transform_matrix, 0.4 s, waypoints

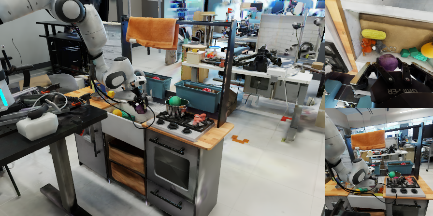R 663 -172 158, 32 -7 -95, -13 98 -12, 64. Camera -306 -1114 764, 71 57 -40, 63 -78 0
matrix: -0.939 -0.134 0.318 0.663 -0.164 0.984 -0.071 -0.172 -0.303 -0.119 -0.946 0.158; gripper: 0.064

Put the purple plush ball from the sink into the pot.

matrix: -0.870 -0.386 0.308 0.638 -0.427 0.901 -0.077 -0.258 -0.248 -0.198 -0.948 0.295; gripper: 0.024
